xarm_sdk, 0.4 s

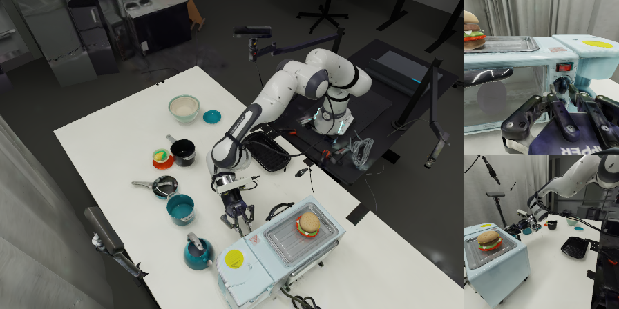R 798 183 148, 34 91 -22, 94 -34 2, 30. Camera 1163 501 1219, -42 -45 -79, -73 68 0
arm.set_servo_cartesian([797.6, 183.2, 148.3, 173.8, -76.9, 75.9])
arm.set_gripper_position(291)

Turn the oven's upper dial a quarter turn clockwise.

arm.set_servo_cartesian([806.6, 184.5, 145.2, 169.7, -77.9, 79.1])
